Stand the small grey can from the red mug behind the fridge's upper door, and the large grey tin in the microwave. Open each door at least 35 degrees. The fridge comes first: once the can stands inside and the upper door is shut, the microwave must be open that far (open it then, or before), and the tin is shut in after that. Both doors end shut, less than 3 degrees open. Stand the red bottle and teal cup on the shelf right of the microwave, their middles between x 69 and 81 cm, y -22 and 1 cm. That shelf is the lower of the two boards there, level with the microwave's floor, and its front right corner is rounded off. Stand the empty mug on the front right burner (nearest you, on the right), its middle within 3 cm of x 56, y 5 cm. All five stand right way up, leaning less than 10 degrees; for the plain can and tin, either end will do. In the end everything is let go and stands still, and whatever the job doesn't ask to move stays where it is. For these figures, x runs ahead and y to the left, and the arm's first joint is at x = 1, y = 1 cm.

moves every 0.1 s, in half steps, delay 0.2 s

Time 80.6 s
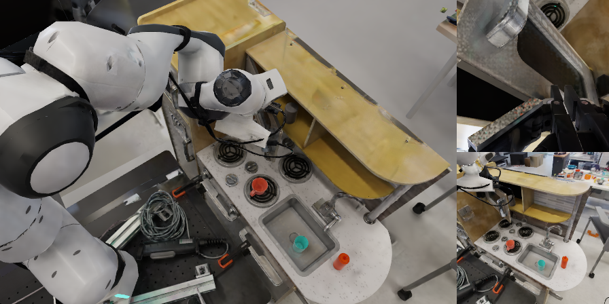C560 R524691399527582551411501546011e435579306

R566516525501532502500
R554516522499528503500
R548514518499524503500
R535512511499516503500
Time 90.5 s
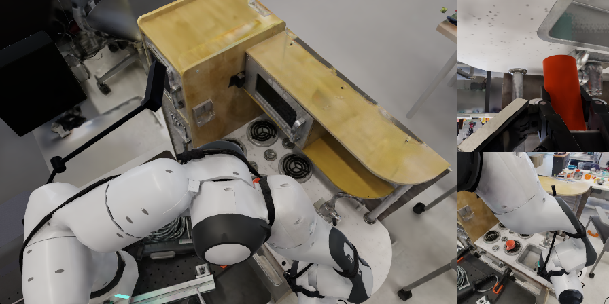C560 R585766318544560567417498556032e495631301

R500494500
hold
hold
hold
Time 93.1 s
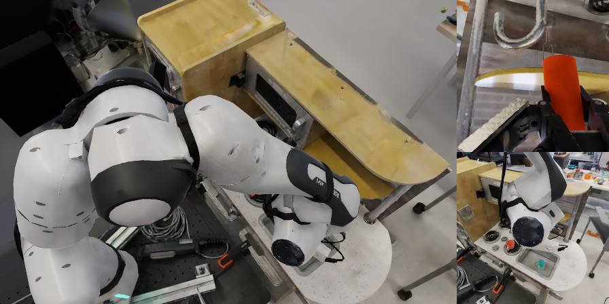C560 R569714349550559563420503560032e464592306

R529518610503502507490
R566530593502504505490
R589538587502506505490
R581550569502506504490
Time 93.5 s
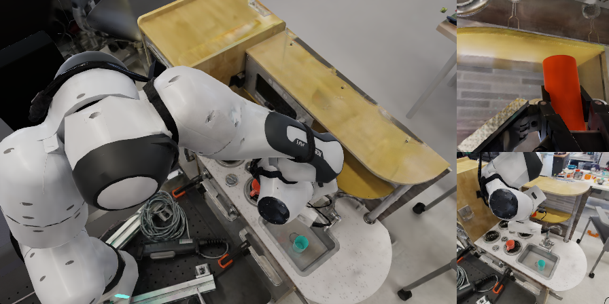C560 R566710367549558564420502560032e460591310

R563558553500506504490e548566564
R543550533500506504490e534550551
R530536519500504504490
R525520511502504504490
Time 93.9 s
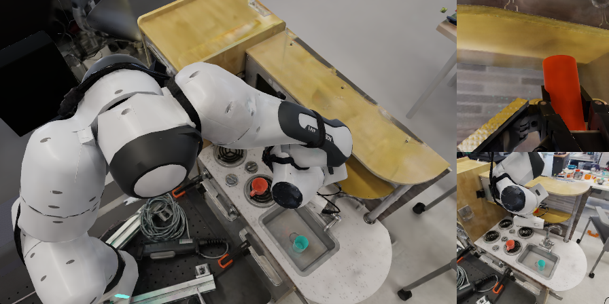C560 R574715374550559564420502560032e465596315

R520510506502504504490
R518508505502504504527
R517510508502504504527
R512512508502502504527
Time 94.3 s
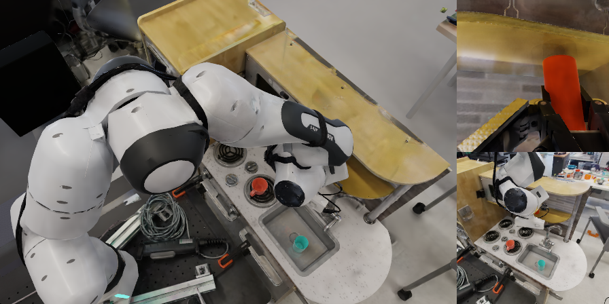C560 R575717375550559564421501561032e467599317

R508512508501502502519
R504510505501500502510
R503504501
hold
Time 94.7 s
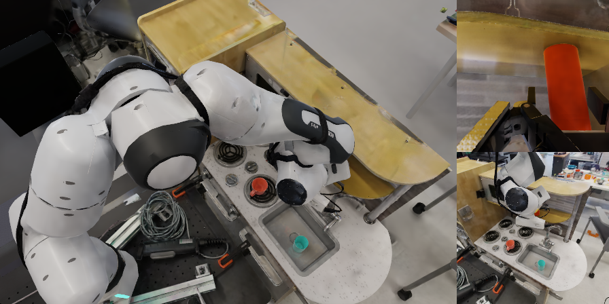C560 R576718376550559563422500562059e467600319

R499496498
R497496499
R496496500
R496496502
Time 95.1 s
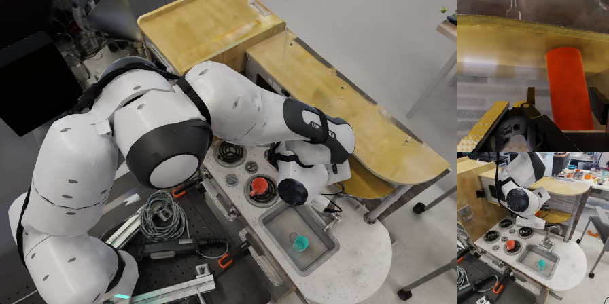C560 R577718376550559563422500562059e468600319

R496496502
R496496502
R496496500
R496496500
R497496499
R497496497
R497498497
R497498497
R497498497
R497498497
R497498497
R497498499
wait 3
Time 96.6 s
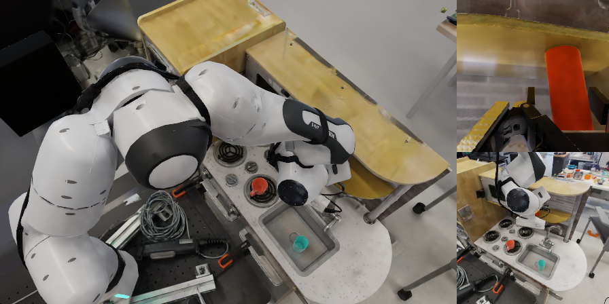C560 R577718376550559563421500562059e467600319

hold
R482500479
R466498458
R442492423
R424484398
R420506378494494501500
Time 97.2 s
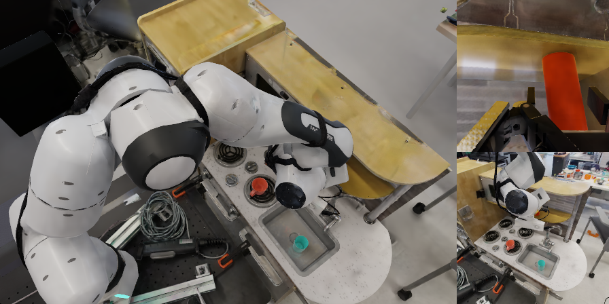C560 R573719372549560563422498562059e466598316

R420530369488490503500
R445576380484480507505
R468616394478472510505
R492646407478464510506
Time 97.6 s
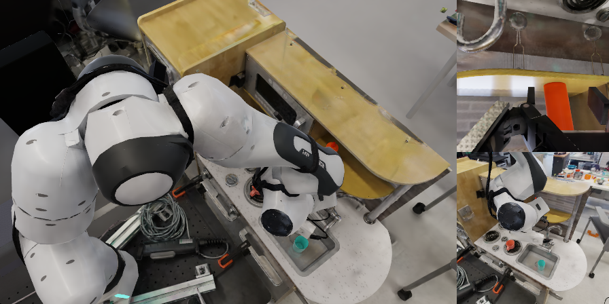C560 R562723353544564563419498559060e464594310

R508668413475460509500
R522684416477456508500
R533690416477454503500
R540688419480452500500
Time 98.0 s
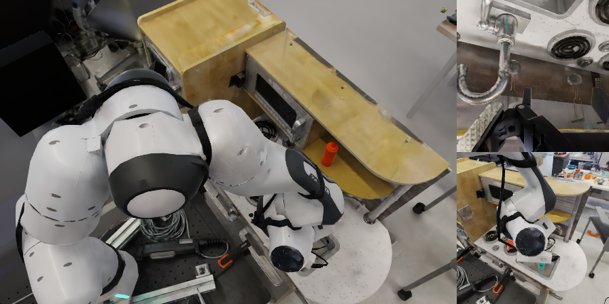C560 R556742340527573563409497542066e473601309

R541682420481452497500
R541652436485460496500
R541624449489466494500
R538582472490478493500
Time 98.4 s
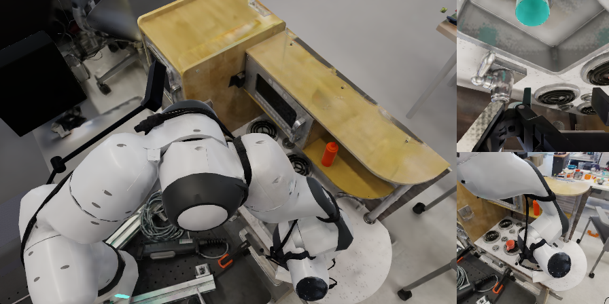C560 R556766328510578562402496521066e486617309

R536548486492486492500
R532526494495492494500
R529514496497494493500
R525512493497494493500
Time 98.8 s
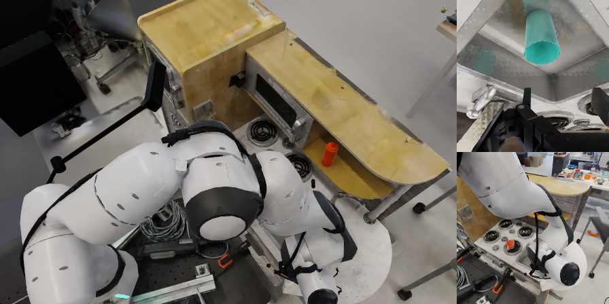C560 R558774325506579561401497514066e491626309

R521514493496494495500
R516516493496496495500
R511514495
R504512500
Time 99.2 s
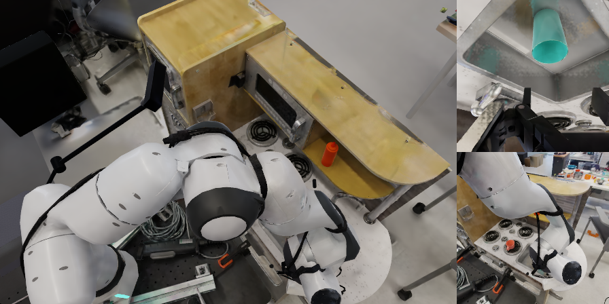C560 R560774324507579560401499512066e491627309

R501506502
hold
R501496502
R503494501
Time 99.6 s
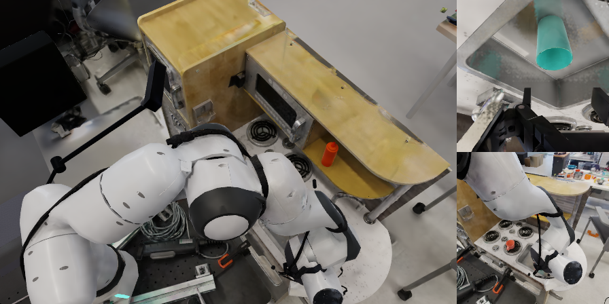C560 R561776324506580559401500510066e492629310

R502494499
R502494499
R501496502
R499496503
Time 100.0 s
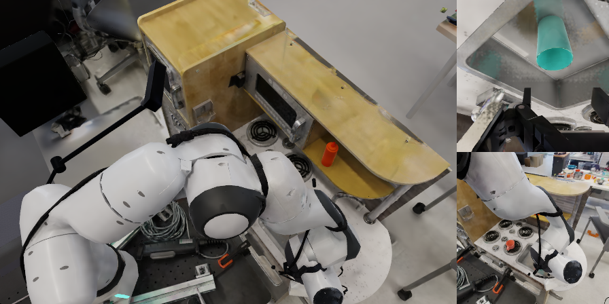C560 R561776324506580559401500510066e492629311

R498496501
R498496501
R496496502
R499520507
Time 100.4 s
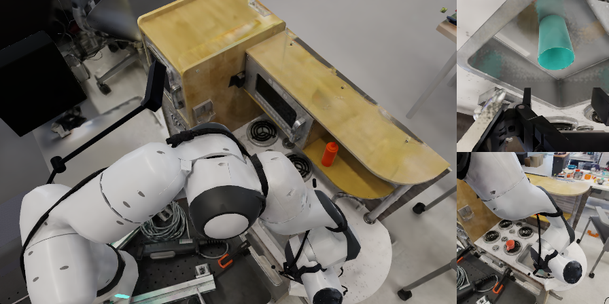C560 R561776324507580559401500511066e492630311

R500546515
R501574522
R503600523
R508602518
R514598511
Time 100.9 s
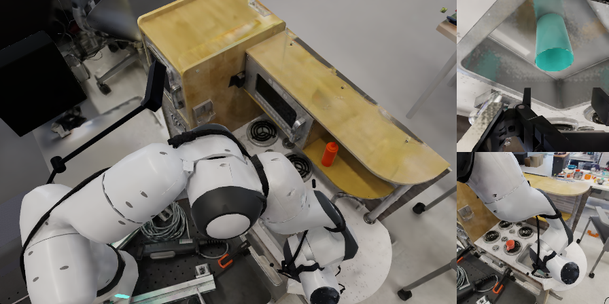C560 R560781327506579561401499512066e493633311

R517570503
R519546498
R512534492
R505532491
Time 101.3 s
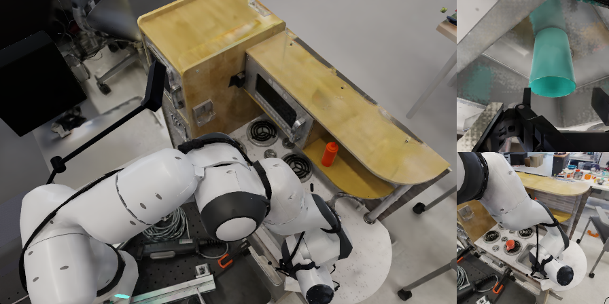C560 R561789330507579561401500511066e494641313

R508526492497500499460
R510520493497502499460
R509516496499502498460
R505510498500500500460
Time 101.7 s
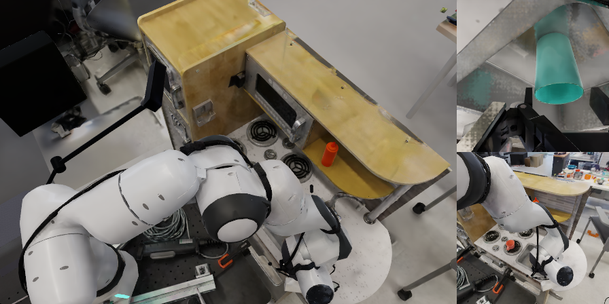C560 R561792329506580560401500511053e495642312

R503508497500500500460
R498508496498498501460
R495508498498498501460
R495508498
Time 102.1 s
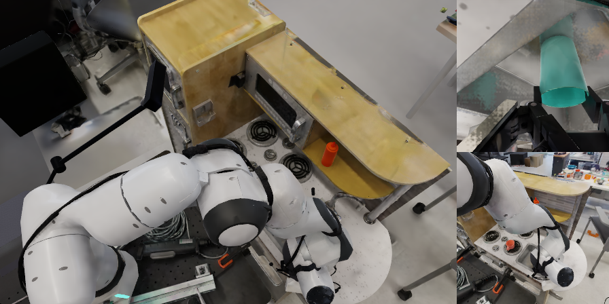C560 R562792329507579561401500512048e495643311

R495508498
R495508498
R495508498
R496484500
R495460504
R497430512
R498400521
R495376528
R490360531
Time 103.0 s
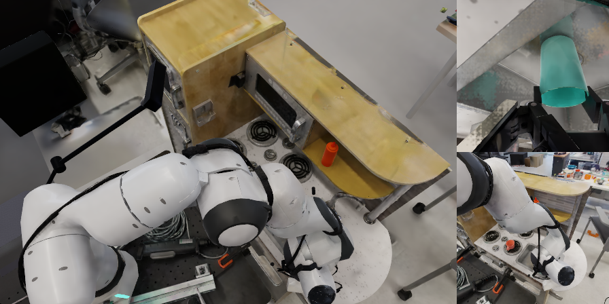C560 R564790330508579560401502511048e495641311

R481370526499502507490
R474386520499504507490
R470420511499504507490
R467446504500504509490
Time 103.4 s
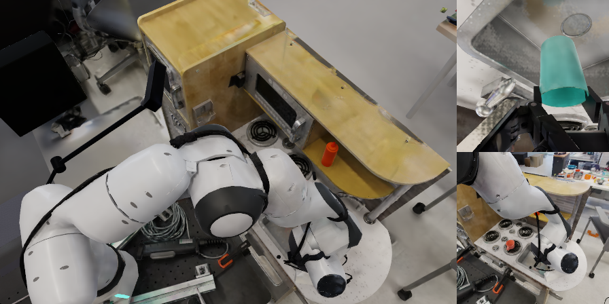C560 R567775334508579560401503510048e492632313

R467464499500504509490
R471470498500504509490
R474470501500502509490
R477468502501502506490
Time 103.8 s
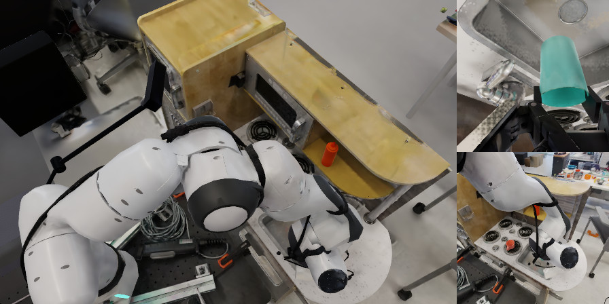C560 R566772334508580560401503510048e490627313

R480468504501502506490
R485474505
R488484503
R493494503
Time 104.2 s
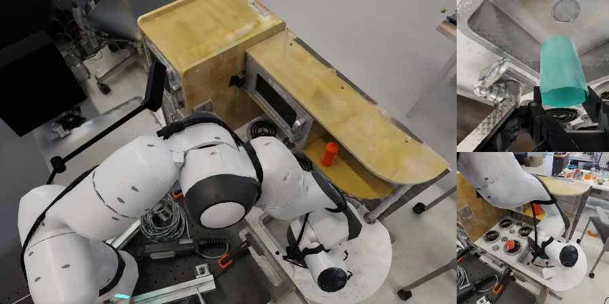C560 R564769334507580559401501511048e489625314

hold
R502506499
R504506500
R506506499
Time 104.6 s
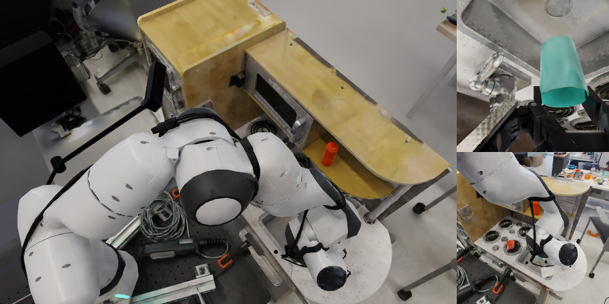C560 R562767334506580560401499511048e488623314

R506506499
R506506499
R506506499
R506506499
R506506499
R511476506502510499490
R515444513504522498490
R522390525507540497490
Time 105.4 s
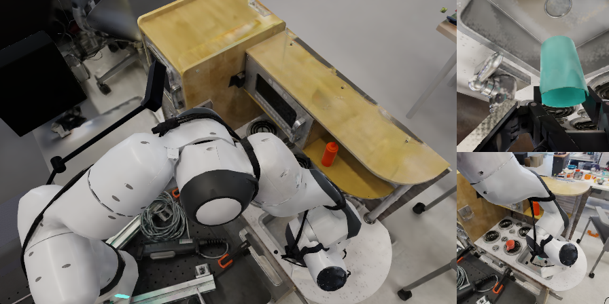C560 R563767335506580560401499512048e487622314

R524342535508556494490
R515306539508566494490
R501288541508572494490
R482284534509574496490
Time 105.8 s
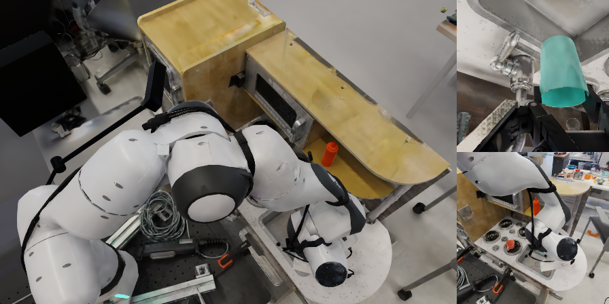C560 R571753338521577560405500532048e481614314

R469288525509576496490
R468310516506572499490
R469332514505568502490
R498396529503548503490
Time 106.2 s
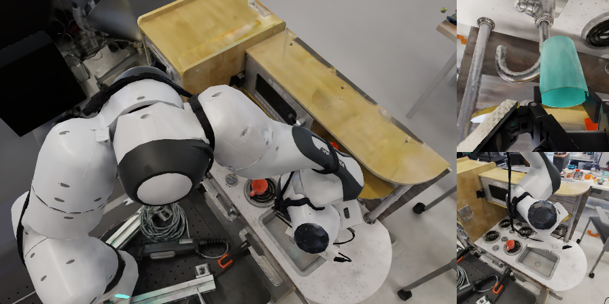C560 R575722344545573551423502564048e467597313

R525452546503530503490
R550500554502516504490
R573528555497512503490
R564546541495508502490
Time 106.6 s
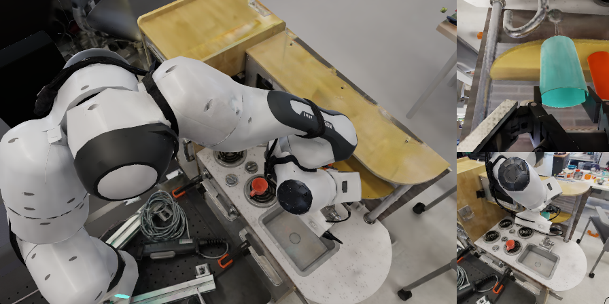C560 R577707351553571546435499576048e460592313

R550556528493508503490
R528546514493506503490
R514530502495506502490
R508512499496506500490
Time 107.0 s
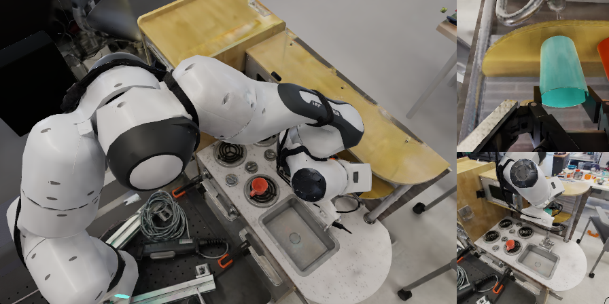C560 R585712357553572545436499577048e465597317

R503504497496506500490
R499506494496506500518
R498506495496506500518
R497506497498506501518
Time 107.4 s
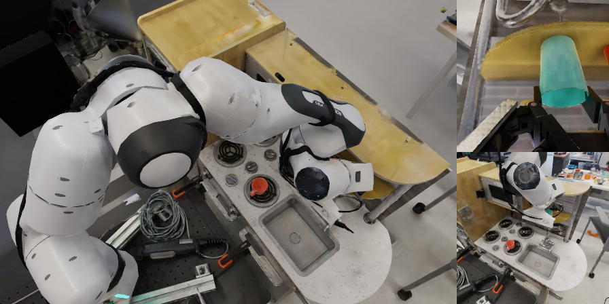C560 R586713357553572544436499577048e466599319

R498504501498504501512
hold
hold
hold
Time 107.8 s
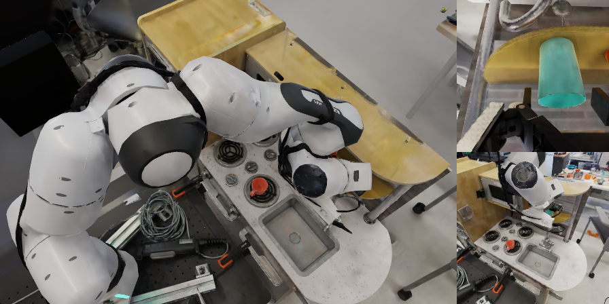C560 R586714357553573542438501578066e466599319

hold
hold
hold
hold
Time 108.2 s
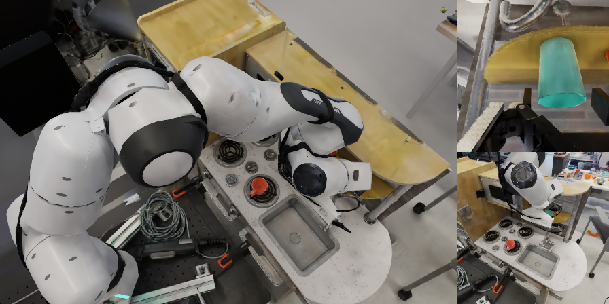C560 R586714357554573542438500579066e466599319

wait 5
R481498487
R463496471
R432498451
R406494437
R384488431498496501500
R370484433
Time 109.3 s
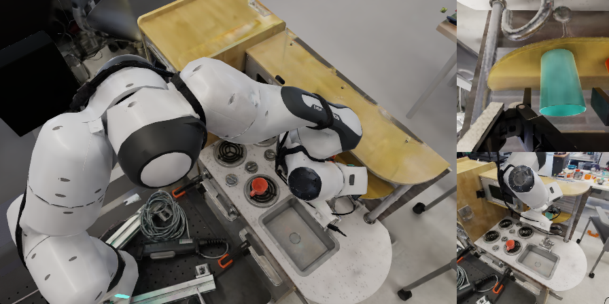C560 R582717352554574540440500580066e465597318

R379482449501494502500
R393482462503492501500
R425480479502492499500
R448482492504492498500
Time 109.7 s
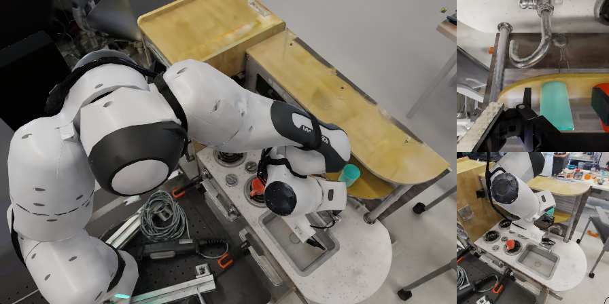C560 R568718343553576538441501581066e460592313

R467482499504492498500
R476484504504494498500
R480486504503494497500
R482486504503494497500
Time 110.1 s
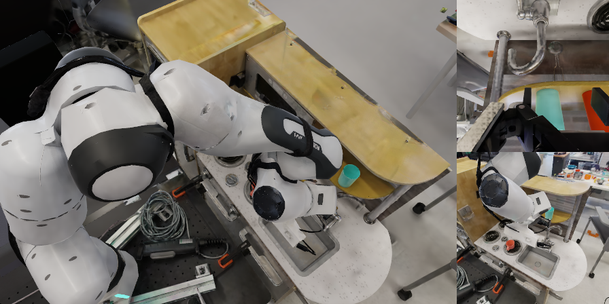C560 R564717341553576538441500580066e457589310

R484486503504494498500
R489488500
R493492499
R497496499
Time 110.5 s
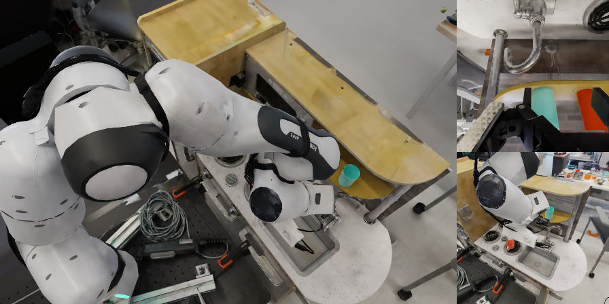C560 R562716342552575541439500579066e455588310

hold
R503504501
R503506501
R502506499
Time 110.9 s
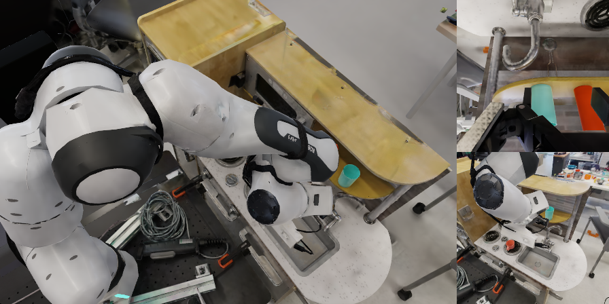C560 R561715342552574542438499579066e454587309

R502506499
R502506499
R503504501
R503504501
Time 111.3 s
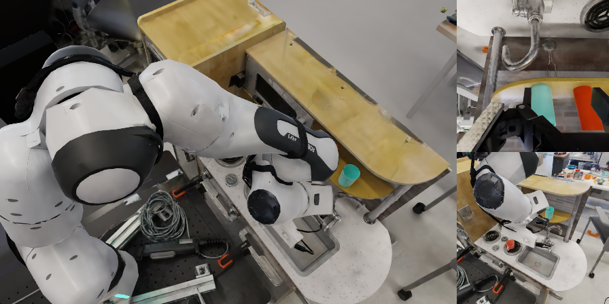C560 R561715342552575542438500578066e454587309

R503504501
R503504501
R504504500
R504504500
R504502500
R504502500
R505500502
R505498502
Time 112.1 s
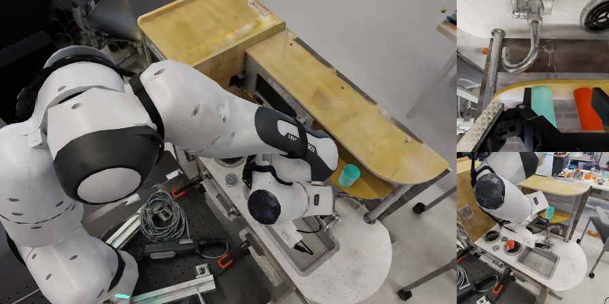C560 R561715342552575541438499578066e454587309

R503498501
hold
hold
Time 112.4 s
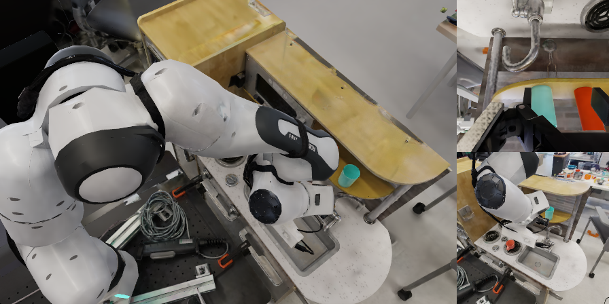C560 R562715342552575541438500578066e454587309

done
